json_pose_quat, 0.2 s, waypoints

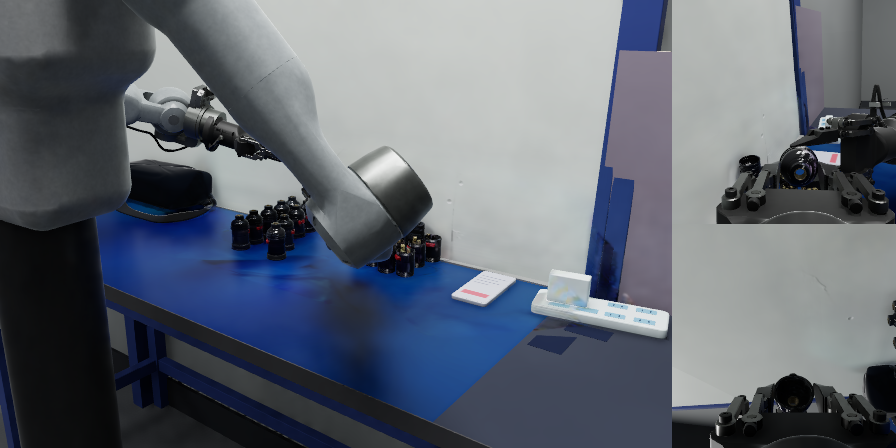R 546 -2 207, 57 80 21, 1 24 -97, 40. L 543 12 211, 27 -93 -23, -96 -26 -7, 39. Camera -461 -743 475, 79 52 -31, 55 -83 0
{"right": {"position": [0.546, -0.002, 0.207], "rotation": [0.753, -0.587, 0.230, -0.189], "gripper": 0.040}, "left": {"position": [0.543, 0.012, 0.211], "rotation": [0.352, 0.610, -0.494, 0.510], "gripper": 0.039}}

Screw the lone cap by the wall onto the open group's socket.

{"right": {"position": [0.545, -0.002, 0.206], "rotation": [0.752, -0.587, 0.234, -0.189], "gripper": 0.031}, "left": {"position": [0.543, 0.011, 0.210], "rotation": [0.352, 0.609, -0.493, 0.512], "gripper": 0.028}}
